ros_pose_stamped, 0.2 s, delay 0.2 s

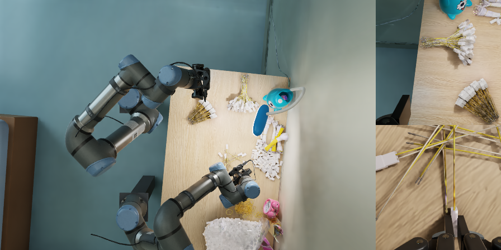R 585 -109 18, -8 11 -99, 78 63 0, 6. L 377 357 433, 49 -2 -87, -1 -100 1, 87. Camera 295 218 1995, 0 -3 -100, 100 1 0
right_pose: {position: {x: 0.5847, y: -0.1087, z: 0.0175}, orientation: {x: -0.429, y: -0.901, z: -0.030, w: 0.061}}
right_gripper: {position: 0.0064}
left_pose: {position: {x: 0.3770, y: 0.3566, z: 0.4330}, orientation: {x: 0.967, y: -0.003, z: 0.254, w: 0.008}}
left_gripper: {position: 0.0874}

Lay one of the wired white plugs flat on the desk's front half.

right_pose: {position: {x: 0.5852, y: -0.1086, z: 0.0515}, orientation: {x: -0.424, y: -0.906, z: -0.005, w: 0.006}}
right_gripper: {position: 0.0002}
